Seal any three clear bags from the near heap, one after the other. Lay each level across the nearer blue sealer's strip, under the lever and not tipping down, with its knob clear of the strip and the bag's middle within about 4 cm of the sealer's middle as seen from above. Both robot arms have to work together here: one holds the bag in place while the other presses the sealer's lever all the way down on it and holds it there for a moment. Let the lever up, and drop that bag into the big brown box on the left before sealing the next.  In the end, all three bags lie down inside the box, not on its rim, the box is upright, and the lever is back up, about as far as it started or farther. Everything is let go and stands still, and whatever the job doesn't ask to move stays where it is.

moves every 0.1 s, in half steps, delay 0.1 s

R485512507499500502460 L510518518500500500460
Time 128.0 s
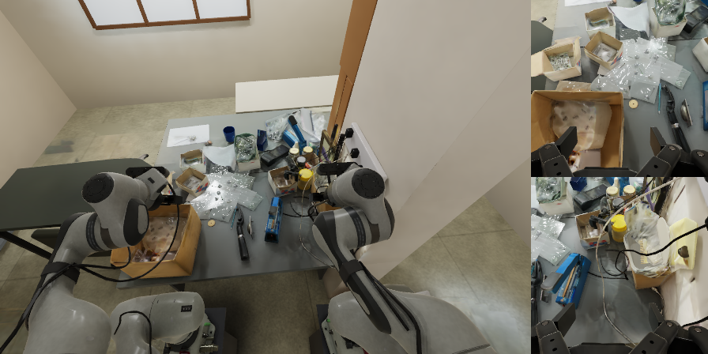C551 R551677365501587550600498501089e575631216 L404676366500587549600500500087e420630216

R471524517499500504460 L518534538498498499460
R460532522495500509460 L526546554496494499461
R462530523493500513460 L526542554494494498472
R463524521493500513460 L525538549492492497481
R463526521493500513460 L525540549492492497492
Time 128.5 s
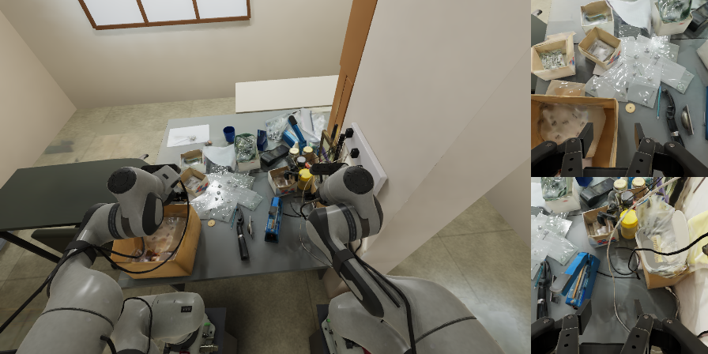C551 R543683369495588546600505501050e575625222 L409685375499589545600499504049e420620227

R463528521493500513460 L525542551492492499500
R463528521493500513465 L525540551492490497500
R464528519493500513475 L525538551492490497500
R463526521493500513484 L523540550492492497500
R463526521493500513494 L525542551492492497500
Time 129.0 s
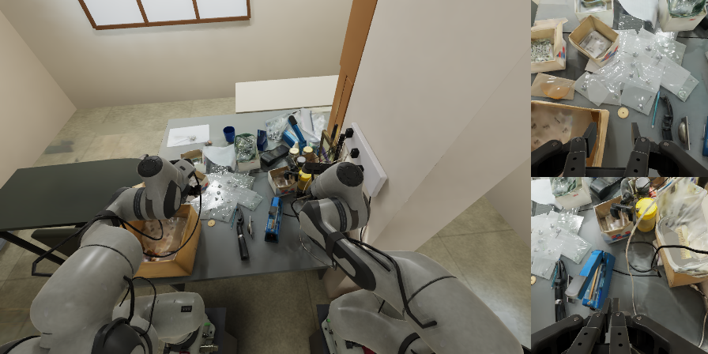C551 R534691374485590541599516500003e577617233 L415697388498593538599498512046e421609247

R461528520493500513500 L523540550492490497500
R463528521493500513500 L523540550492490499500
R465526522493500513500 L523540550492492499500
R463526521493500514500 L523540550494492500500
R463526521493500514500 L523540550494490498500
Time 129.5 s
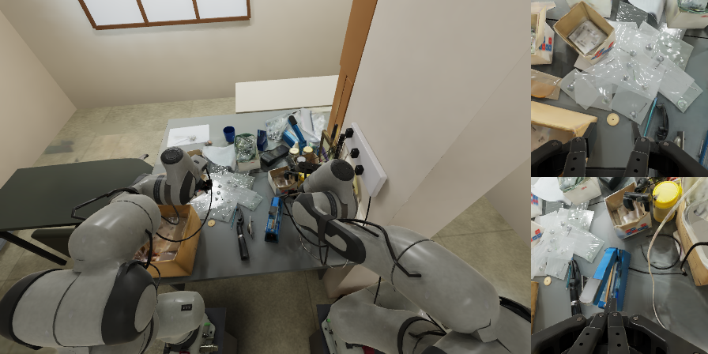C551 R524698379475590535596527498000e577610247 L422708400497595530598497520046e421604270

R463528521493500513500 L523542550492490497500
R463528521493500513500 L522542552492492499500
R463528521493498513500 L522542552492492499500
R465528522495498513500 L525540549492490499500
R465528522495500513500 L523540548492490499500
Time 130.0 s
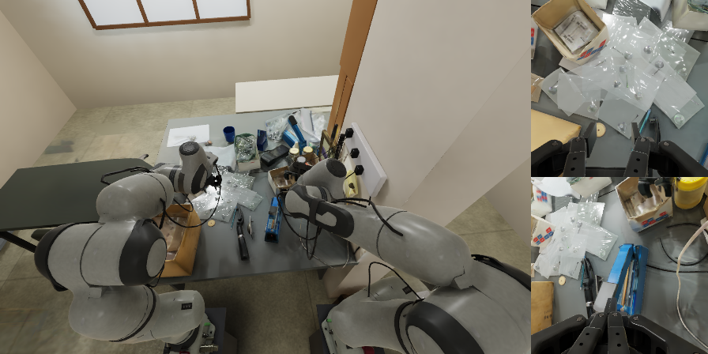C551 R515706383465589529592538496000e576606261 L428720413497597523596496529046e419606291

R464532517493500513500 L523540550492492499500
R467534516493500513500 L523540550492492497500
R469536515493500513500 L523540550491490497500
R475540510497500509500 L525542549490492499500
R478542507498500506500 L525542551492492499500
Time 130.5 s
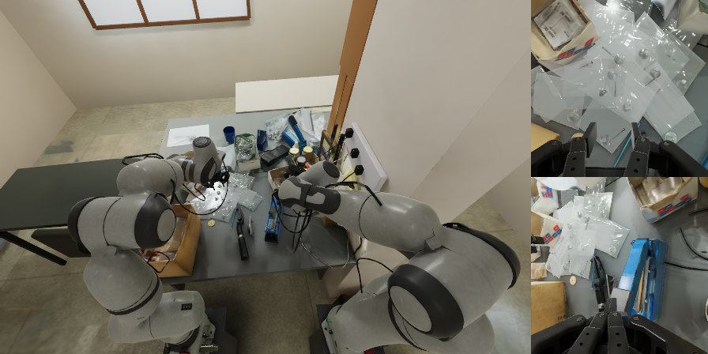C551 R506715387455586524588548493000e573604275 L434731425498599515593497537046e417612311

R488526504 L525540551492490499500
R494506504 L521540550492492499500
R501494503 L523540550492492499500
L525542551492490499500
L523542550492490499500
